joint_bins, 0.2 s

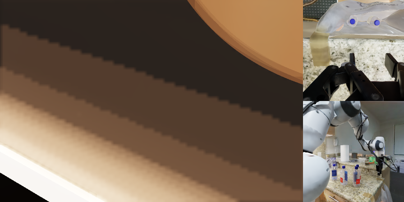R joints 9 27 -16 -101 8 127 -100, 652 -58 106, 0 -1 -100, -100 -2 0, 53. Camera -23 871 741, 40 -67 -63, -86 -51 0

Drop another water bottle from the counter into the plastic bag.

137 106 129 113 120 123 142 161
